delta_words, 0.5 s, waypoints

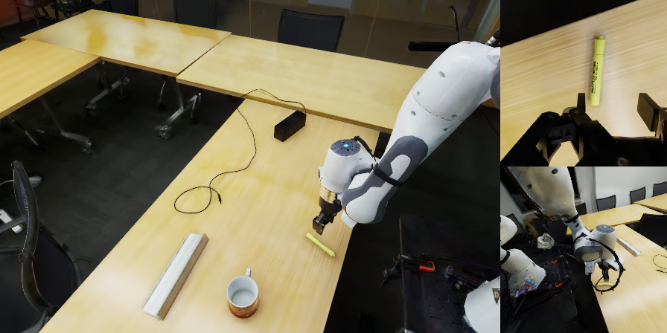R 229 844 579, 1 100 1, -69 1 -72, 57. Camera 976, -1 70 71, 100 2 0

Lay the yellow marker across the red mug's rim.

R right 3 down 39 away 4 tipnear 1 cw 2 close 1
